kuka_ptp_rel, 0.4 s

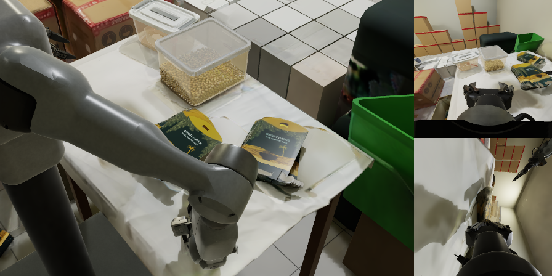R joints -5 34 -107 80 -37 -9 61, 373 -144 52, 50 85 -19, -7 25 97, 4. L joints 117 -68 -73 -135 -23 33 32, 294 345 212, 78 -20 -60, -26 -96 -2, 89. Camera -142 -837 1033, 45 54 -71, 77 -64 0

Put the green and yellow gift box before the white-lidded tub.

R: PTP_REL {A1 7.65, A2 -7.03, A3 -1.66, A4 9.56, A5 -3.74, A6 1.49, A7 -5.02}
R: GRIP(0.0)
